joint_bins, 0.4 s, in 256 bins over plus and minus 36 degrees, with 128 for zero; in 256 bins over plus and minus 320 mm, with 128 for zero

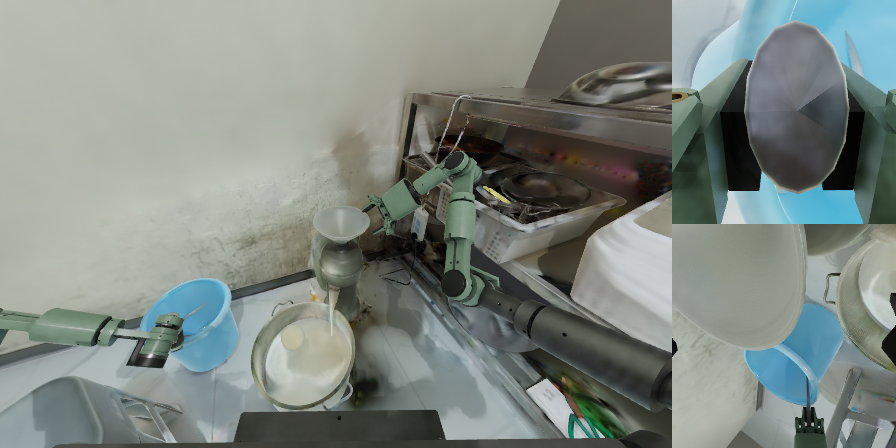R joints 158 -99 -49 -69 7 110 57, 744 -118 675, 28 59 -76, -72 -39 -57, 75. L joints 51 44 -4 -110 -25 91 147, 497 573 365, 30 50 -81, 75 41 52, 15. Torso joints 229. Base. Camera 102 -3 1129, 81 0 -58, -1 -100 -2

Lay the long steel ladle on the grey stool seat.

128 128 128 128 128 128 128 255 101 133 108 106 91 177 128 0 128 128 128 128
